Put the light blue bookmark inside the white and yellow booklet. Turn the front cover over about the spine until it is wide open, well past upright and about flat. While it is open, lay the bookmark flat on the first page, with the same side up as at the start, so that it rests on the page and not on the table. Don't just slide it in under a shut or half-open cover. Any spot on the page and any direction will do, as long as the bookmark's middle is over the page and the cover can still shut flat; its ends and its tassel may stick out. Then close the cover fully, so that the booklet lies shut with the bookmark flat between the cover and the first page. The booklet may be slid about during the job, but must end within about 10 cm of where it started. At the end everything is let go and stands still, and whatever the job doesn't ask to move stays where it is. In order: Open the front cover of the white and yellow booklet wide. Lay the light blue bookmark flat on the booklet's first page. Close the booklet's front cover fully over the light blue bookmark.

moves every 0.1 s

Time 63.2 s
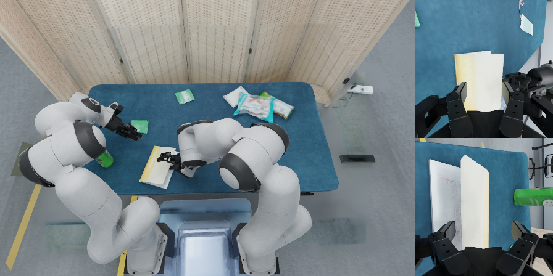C562 R443786362421561505440422517080e530650317 L413770391572565477563424483051e402653318

R498492500 L502498501
R498492500 L502498501
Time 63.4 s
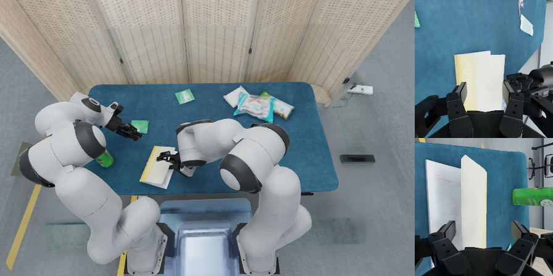C562 R442784362421561505440422517080e530650316 L413770391572565477563424483051e402653318

R498494500
R499497499
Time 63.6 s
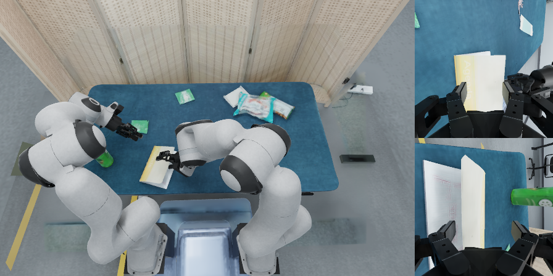C562 R442783362421561505440422517080e530649316 L413770391573565477563424483051e402653318

hold
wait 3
R492488502499499499500 L498498502501499499500
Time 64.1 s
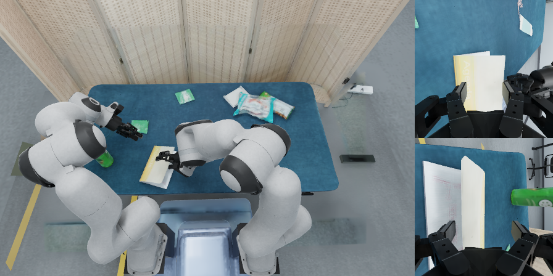C562 R442783362421562504440422518080e530649315 L414769391573565477562424482051e402653318

R483476504 L496496504
R481475505 L495497504501499498500
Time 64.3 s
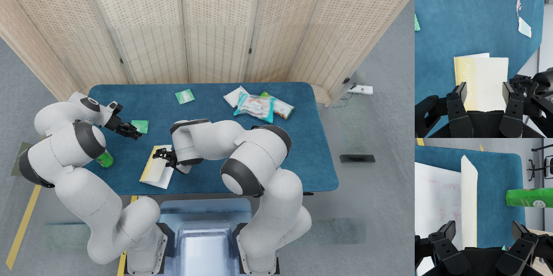C562 R438777363422562504439422517080e530648313 L413768392573564479562423482051e401653318

R480479502499500498500 L497498502
R480483501
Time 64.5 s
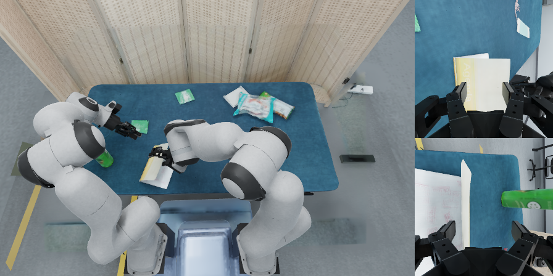C562 R434774363422563503438423518080e530647311 L413768392574564479561423482051e401653318

R481481504
R477483502
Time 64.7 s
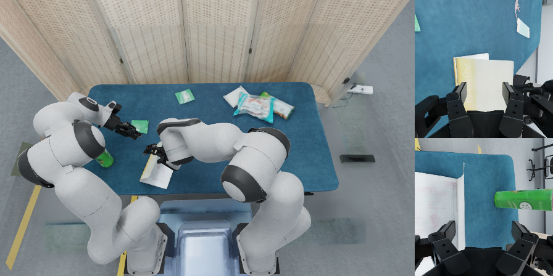C562 R429769364422563503438423518080e529647310 L413768392574564479561423482051e401653318

R475487502
R476488504
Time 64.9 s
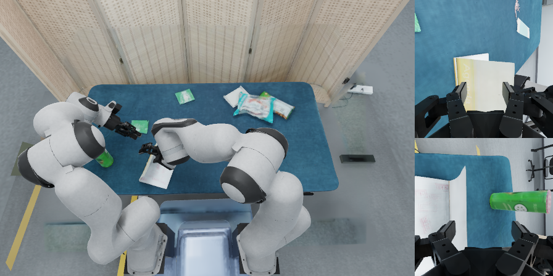C562 R424766364422563503438423518080e528647310 L412768392574564479561423482051e401653318

R474491507
R472495508
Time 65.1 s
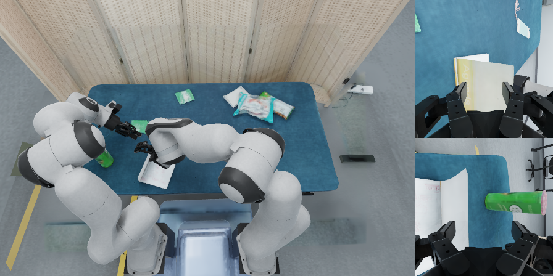C562 R419764365422563503438423518080e527648311 L412768392574564479561423482051e401653318

R473496509
R472499509
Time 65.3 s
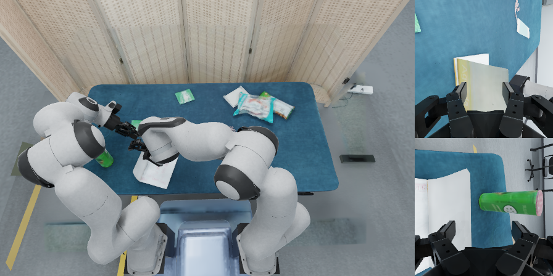C562 R413763366423563503438423518080e524650313 L412768392574564479561423482051e401653318

R472501509
R473501510
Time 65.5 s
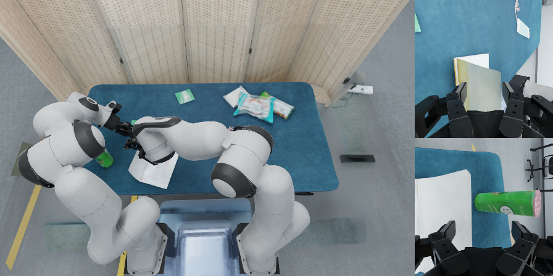C562 R407763368422563503438423518080e522653315 L412768392574564479561423482051e401653318

R501505507502496497500
R529507504503492494500
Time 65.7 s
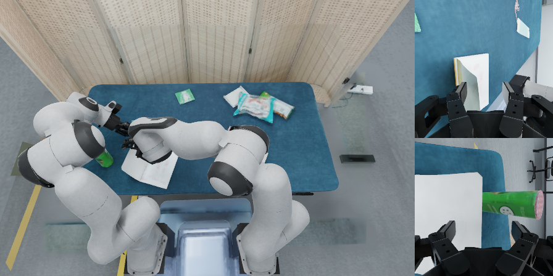C562 R408765369424565502435425514080e521653315 L412768392574564479561423482051e401653318

R542506505503491494500
R537505503503491495500 L492507503497503503500
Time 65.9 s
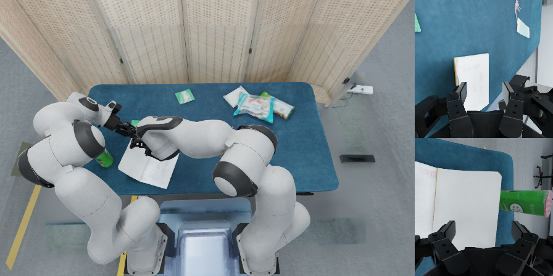C562 R417766371427568499432427508080e525651314 L412769392574564478561423482051e400654319

R534507502503491494500 L484513506495507505500
R535507502503490494500 L480516510493509505500
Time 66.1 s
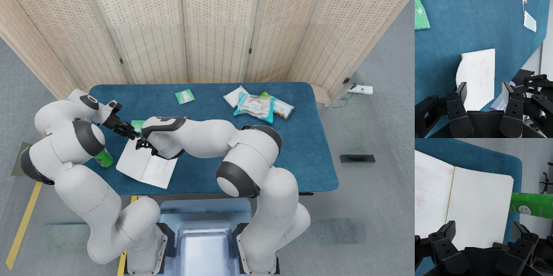C562 R424768371430572496428430501080e527649313 L408772393570566471563425482051e399657322

R537505504503490495500 L483517509493509505500
R537505503503490495500 L484517507493510506500
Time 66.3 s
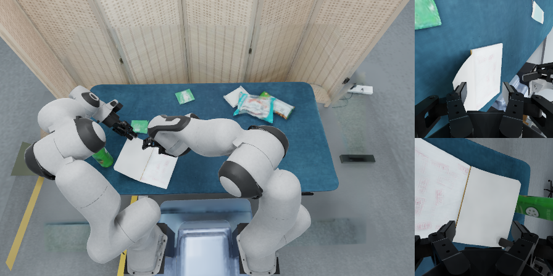C562 R432769373433574493426433494080e529648312 L405776394565566463565426481051e397662327

R536506502503491494500 L485518507493510506500
R535506502504491494500 L486520507492509506500
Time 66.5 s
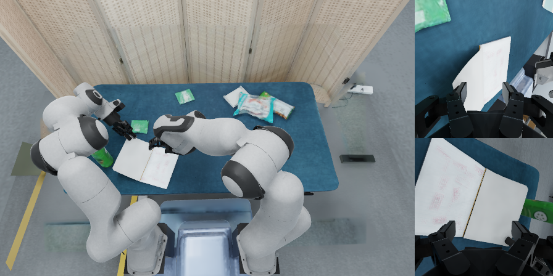C562 R439770374437577491424437487080e531647311 L402780395559567455566428480051e396668332

R535506503504491494500 L486523506493508506500
R536506503503490494500 L488523506493508505500
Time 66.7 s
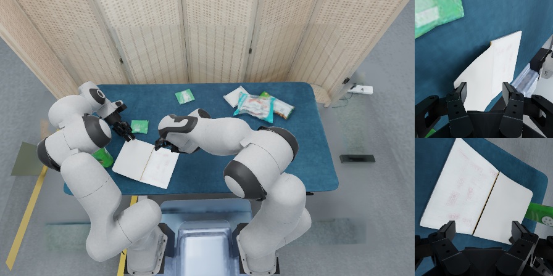C562 R446771375441580490422441479080e533646311 L399785396554566448568429480051e395674337

R536506503503490495500 L492520505495505504500
R536506503503491495500 L494518505497503503500
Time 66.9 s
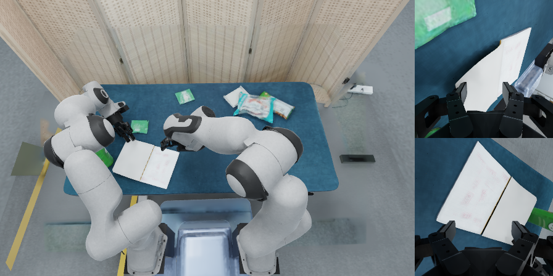C562 R453773376445583488422444472080e535645310 L397789397550566444569430481051e395679340

R537506503503491494500 L494517502499502503500
R536506503503491494500 L495514502
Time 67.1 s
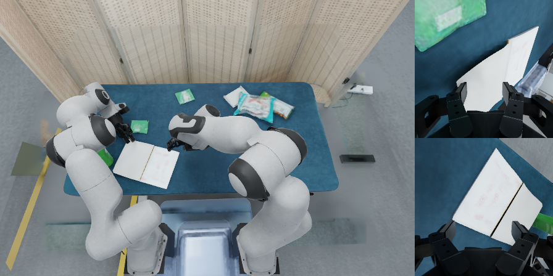C562 R461774377450585487422448466080e537644310 L396792397548566443570432480051e395681341

R536505503503491495500 L498513503
R537506503504490495500 L499512502501500501500
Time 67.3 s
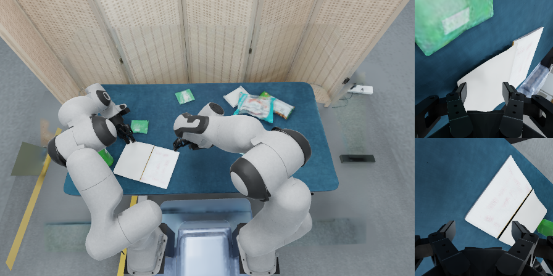C562 R468775378454587486422452459080e538644309 L396795397548566443570432480051e395683342

R536506503504490494500 L499507502
R535505503503491494500 L500502501
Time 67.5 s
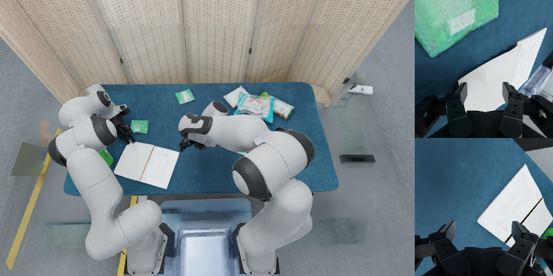C562 R476777379458590486424457452080e540643309 L395796397547567443571432480051e395683343

R536506502503491494500
R537506503503491494500
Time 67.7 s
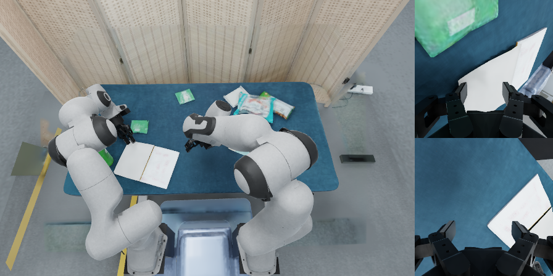C562 R483778380463592486425462446080e541643309 L395796397547567443571432480051e395683343

R536506503504491494500
R535506503503491495500
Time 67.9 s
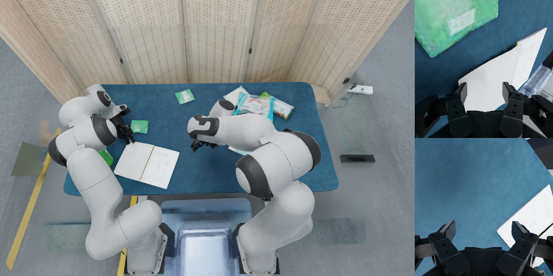C562 R490779381468594486428466440080e542643308 L395796397547567443571432480051e395683343

R536506503503491495500
R538506504504490494500
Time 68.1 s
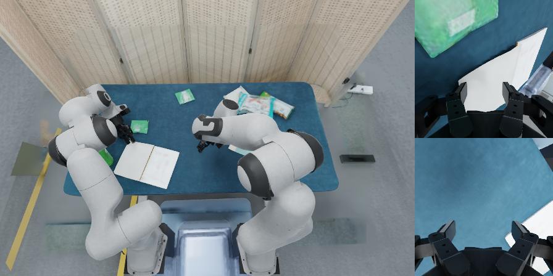C562 R498781382472595487431471434080e544642308 L395796398547567443571433480051e395683343

R537506504504490494500
R535506503504491494500
